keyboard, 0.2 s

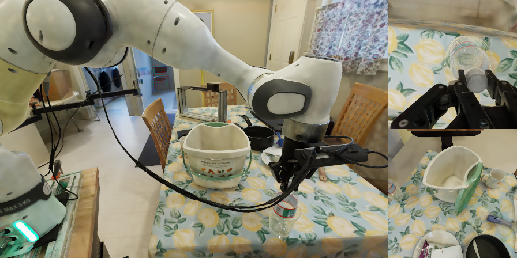R 249 384 385, 0 100 1, -99 0 -13, 27. Camera 577, -3 43 90, 100 6 0

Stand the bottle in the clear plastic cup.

> z23
